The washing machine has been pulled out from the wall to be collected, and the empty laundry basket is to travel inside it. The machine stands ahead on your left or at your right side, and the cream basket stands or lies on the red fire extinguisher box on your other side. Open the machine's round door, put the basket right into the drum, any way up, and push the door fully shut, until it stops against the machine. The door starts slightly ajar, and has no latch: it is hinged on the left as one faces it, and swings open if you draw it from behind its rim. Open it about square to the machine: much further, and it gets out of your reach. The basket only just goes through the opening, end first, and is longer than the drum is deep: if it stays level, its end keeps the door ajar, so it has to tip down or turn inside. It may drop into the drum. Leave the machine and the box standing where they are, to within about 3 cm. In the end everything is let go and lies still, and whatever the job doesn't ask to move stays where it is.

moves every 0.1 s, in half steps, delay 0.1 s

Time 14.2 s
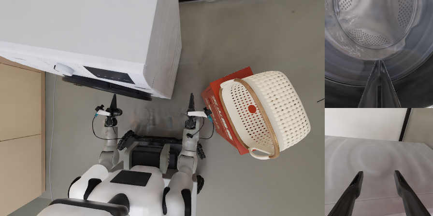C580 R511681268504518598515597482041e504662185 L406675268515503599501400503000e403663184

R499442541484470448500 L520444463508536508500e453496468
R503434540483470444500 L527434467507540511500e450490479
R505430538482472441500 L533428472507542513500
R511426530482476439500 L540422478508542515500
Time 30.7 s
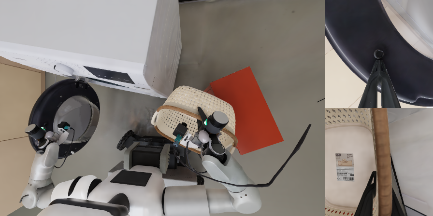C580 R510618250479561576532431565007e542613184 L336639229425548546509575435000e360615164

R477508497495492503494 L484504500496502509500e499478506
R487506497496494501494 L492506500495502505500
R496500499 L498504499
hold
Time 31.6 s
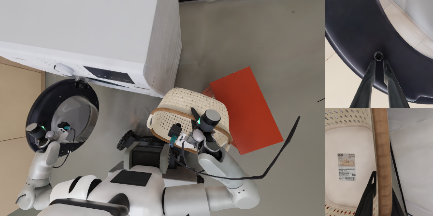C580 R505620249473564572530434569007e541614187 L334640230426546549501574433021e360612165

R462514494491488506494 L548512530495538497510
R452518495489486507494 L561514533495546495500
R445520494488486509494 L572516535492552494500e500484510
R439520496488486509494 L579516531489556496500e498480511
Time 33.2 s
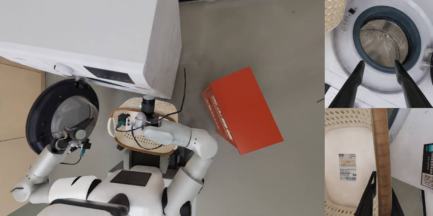C580 R455637251457579543518460590007e514621217 L395645236534574558411545494040e359609174

R448530514500508482494 L538496477494546526500
R458528514500510482494 L529498483495536524500
R464526514500510484494e449476512 L520500489497530521500
R476520510501508487494e463472507 L513500495498522517500
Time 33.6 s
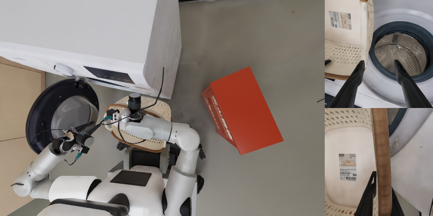C580 R445644254470584545518459589007e502620221 L402645232535583543406529520040e360609179

R483510508504506489494 L511500495499516513500
R491506504501504494494 L506500499499508506500
hold
hold
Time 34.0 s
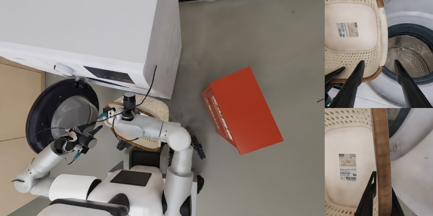C580 R442646256477585547519457588007e496617222 L404645231532586539407522529040e360609182

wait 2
R498496499499500502494 L501506506500500502500
R493492497497500507494 L500512510501502504500
R489488496498500509494 L499520513497502507500
R487486495496502511494 L500526516498502509500
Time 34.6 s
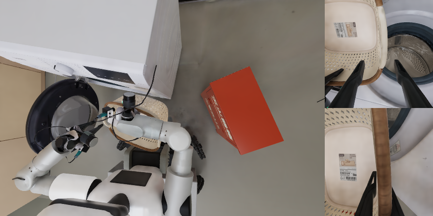C580 R442645255476585546520458588007e496617222 L404646233531587539407520530040e360610184

R485484495495502513494e500480500 L500530518496502511500
R485482495497500513494e500478500 L500532518496502511500
R491482498500500508494 L499528515496500509500
R491486496498500509494 L499524513496500509500
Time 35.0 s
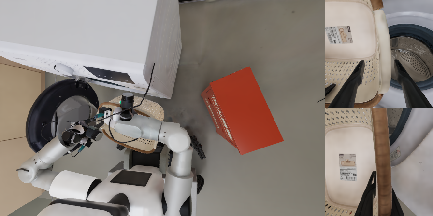C580 R439642254469584544524462589007e496614222 L403652237524589538406513531040e361611190

R491490498498500509494 L500518508497500507500
R493492497497500507494 L499514506497500505500
R496496499 L499510502
L500506500
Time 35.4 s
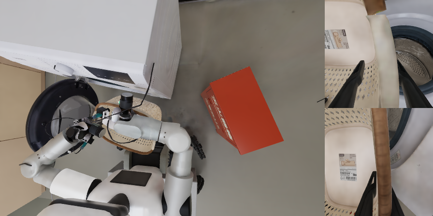C580 R437640254465583543526464590007e496614222 L403655239520591536405509531040e363612193

hold
hold
hold
L500502498500500500460
L500500498500500500460
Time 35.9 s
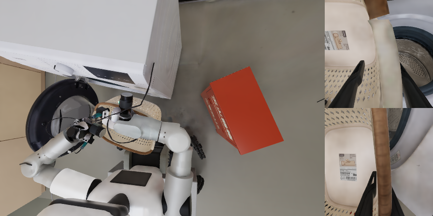C580 R437640254465583543526465590007e496614222 L403655239520591536405509531033e363612193

L500500498500500500475
R497500497 L504498501500502500489
R497500497 L504498501500502500489
R495500497 L504498499501502498489
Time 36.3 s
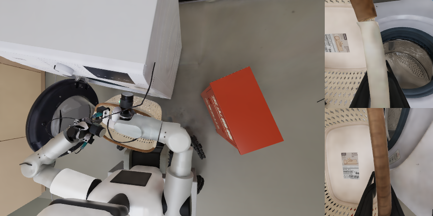C580 R438640254466583543527465590007e496614222 L403656239519591536405508530012e363612193

R495500497 L504498499
R495500497
R495500497
R495500497
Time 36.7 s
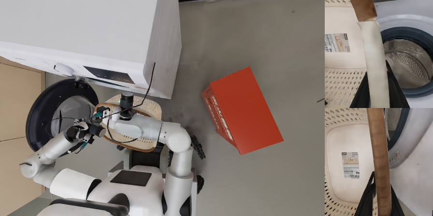C580 R438640254466583543527465590007e496614222 L403656239520591536405509530011e363612193

R495500497
R495500497
R495500497
R495500497
R495500497
R495500497
R495500497
R495500497
R495500497
R495500497
R495500497
R495500497
R495500497
R495500497500498500535
R495500497500498500535
R500500498500500500525 L500498502500500500492
R502500500502500500506 L500498502500500500492
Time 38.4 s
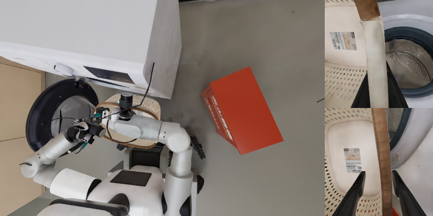C580 R437640254465583543526465590038e495614222 L403656239520591536405509530010e363612193

L500498500500500500492
hold
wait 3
R491484488499494502500 L484500491499496502492
R482468475497488505500 L470502484497490505492
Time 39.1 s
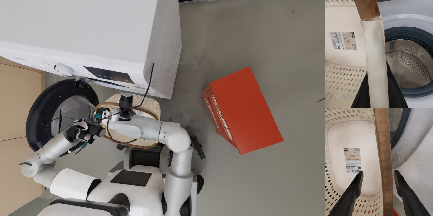C580 R437639253465583543526465590041e496614222 L403655238520591536405509530010e362612192

R479448464494482508500 L451510474494484508492
R481436455492478508500 L439518465492478510492
R503436467494482512500 L432524448492464500492
R524444478495486513500e539466491 L428526437491454490492
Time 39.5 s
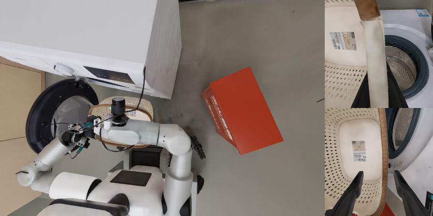C580 R434629246455583533516471594041e496609222 L392657232511593534402506516010e360611183

R539458493494492512500e549470489 L440532434490446482492
R548468503498498509500 L458536434492440475492
R551478509496502511500 L476540442491438471492
R554484512496504511500 L488544449489438472492
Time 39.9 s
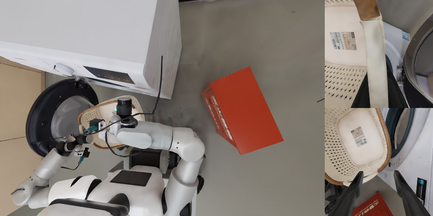C580 R442621244447580528513475596041e506605220 L382664219513593534406522475010e360608169

R557490514498506509500 L500544457488440474492
R557492516498508509500 L507542459488442474492e502490500
R559494515498510509500 L513536466486444475492e500492510
R563496516500510508500 L518538463480446474492
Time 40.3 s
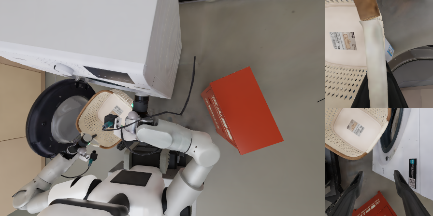C580 R454618247443577530519477595041e516607216 L382673211517593534433536435010e360608165

R567496515500512508500 L526530471480448476492
R569496515500514508500e548502466 L530526477480450476492
R572498516502514508500 L538522485477456479492
R575498515504516507500 L542520486471462480492
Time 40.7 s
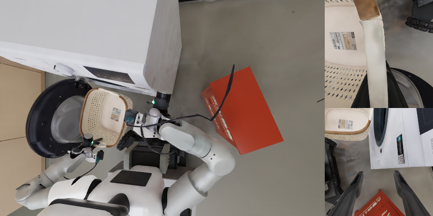C580 R468617251442573536529478593041e525608210 L388679205522594527472532410010e360609169

R566500511503514505500 L545516492470474484492
R555500508503512503500 L544514496469482491492
R534500506503508503500 L532514505475492500492
R519500504 L520514514481496506492
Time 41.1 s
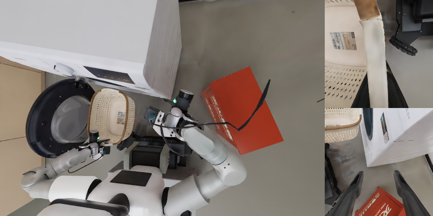C580 R481617253443570543539477589041e532609204 L396682204527596510493512401010e359613178

R509500502 L509512521489498507492
R504500501 L503508524495500505492
L499504515
L501502504
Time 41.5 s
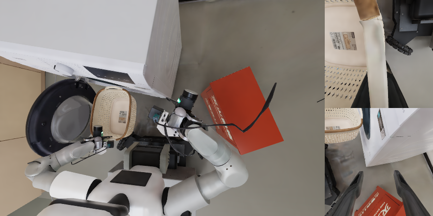C580 R483617254443570544540476589041e533610203 L398684208523597503496504400010e360615186

hold
hold
L499500513504502501492
L498498525509502502492
L499496539513502503492
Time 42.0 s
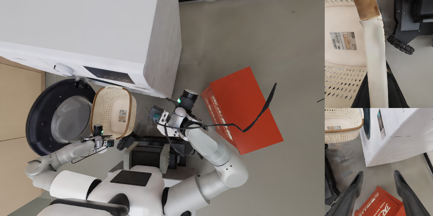C580 R483617254443570544540476589041e533610203 L398684210522597505495506400010e361616187

L499496549515502505492
L494498561516504509492
L491500568515504511492
L490504572509508514492
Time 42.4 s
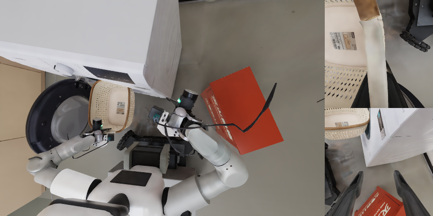C580 R483617254443570544540477589041e533610203 L397684221517597515493516402010e362616191

L488508573506510517492
L488508573506510519492
L488506573507512521492
L492504574507510521492
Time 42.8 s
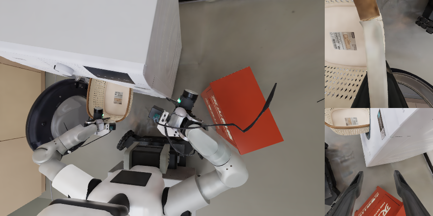C580 R483617254443570544540477589041e533610203 L393686236505598518484519403010e367618201

L499502574505508519492
L507502574504508518492
L511502573506506515492
L514502571506504515492
